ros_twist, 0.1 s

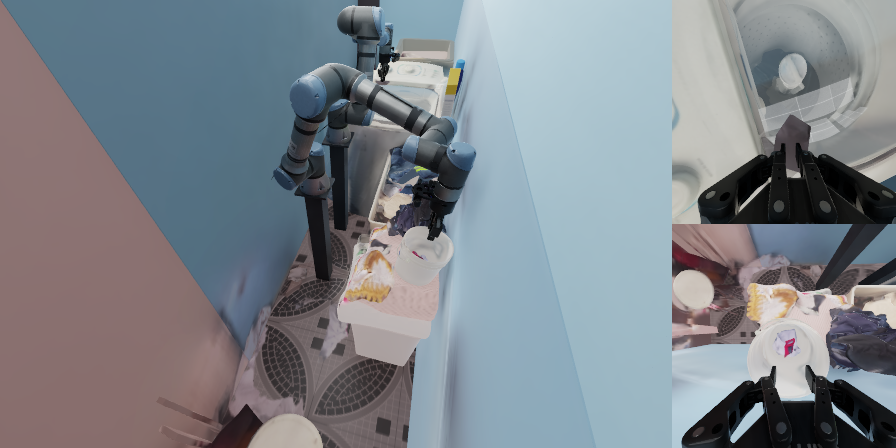R 546 -595 966, -7 -4 -100, 0 100 -4, 50. L 172 764 916, 0 -9 -100, -31 -95 8, 18. Camera 440 -1329 1738, -20 66 -73, 97 26 -4

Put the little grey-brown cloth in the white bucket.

right_twist: {linear: {x: 0.000, y: 0.000, z: 0.000}, angular: {x: 0.00, y: 0.00, z: 0.00}}
right_gripper: {position: 0.050}
left_twist: {linear: {x: 0.006, y: 0.000, z: 0.061}, angular: {x: 0.00, y: 0.00, z: 0.00}}
left_gripper: {position: 0.000}
